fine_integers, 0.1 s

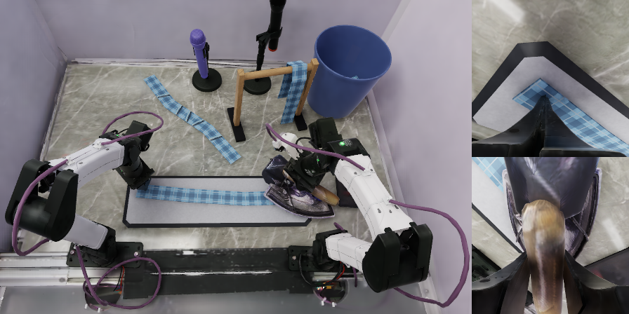R 196 -237 116, 22 32 -92, 84 -54 1, 37. L 206 230 25, 14 10 -98, 69 -72 3, 0. Camera -217 -6 980, 49 -4 -87, 1 -100 6
19587,-23707,11600,-25587,-13942,-5248,3683,20568,23001,2487,-28664,-11567,-2641,0

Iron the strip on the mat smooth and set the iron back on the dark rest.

19302,-26412,14291,-25766,-12447,-4804,0,19918,23373,1889,-28405,-11536,-2349,0
